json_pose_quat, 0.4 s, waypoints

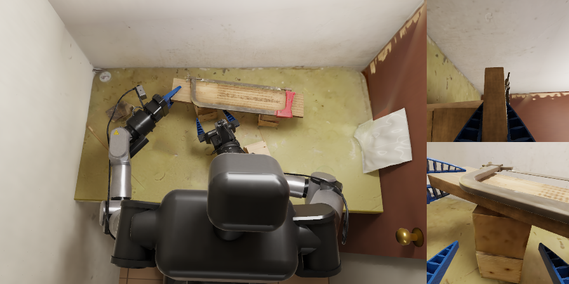R 432 58 128, 88 43 -20, 44 -90 0, 100. L 509 181 181, 77 -64 -3, 0 -4 100, 21. Camera -27 28 1275, 30 1 -96, 4 -100 0
{"right": {"position": [0.432, 0.058, 0.128], "rotation": [0.143, -0.755, -0.178, -0.615], "gripper": 0.100}, "left": {"position": [0.509, 0.181, 0.181], "rotation": [0.626, 0.655, 0.294, 0.306], "gripper": 0.021}}

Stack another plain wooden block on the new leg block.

{"right": {"position": [0.421, 0.054, 0.125], "rotation": [0.154, -0.754, -0.187, -0.610], "gripper": 0.101}, "left": {"position": [0.509, 0.180, 0.178], "rotation": [0.631, 0.652, 0.289, 0.305], "gripper": 0.000}}
